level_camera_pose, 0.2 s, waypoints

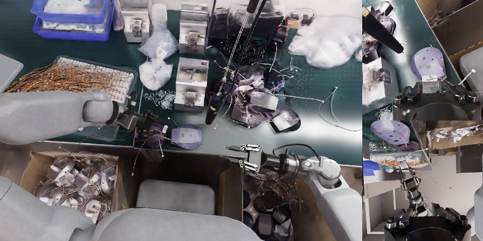R 139 681 137, -97 5 22, -22 -3 -97, 29. L -69 786 253, 59 80 5, -37 32 -87, 30. Camera 890, 0 94 34, 100 0 0
R535670284403505522478497403029 L483697313559580505463532413030

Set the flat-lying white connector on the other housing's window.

R535670284403505522478497403030 L489699313562578503474524407026
